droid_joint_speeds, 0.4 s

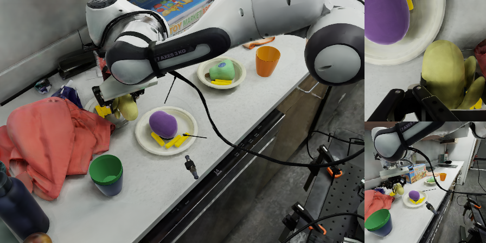R joints 0 44 14 -71 -12 116 50, 749 122 66, 3 -2 -100, 57 82 0, 62. Camera 247 611 802, 34 -55 -77, -86 -52 -1

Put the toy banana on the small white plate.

[0.01, 0.16, -0.03, 0.23, 0.01, -0.06, 0.09, 0.74]
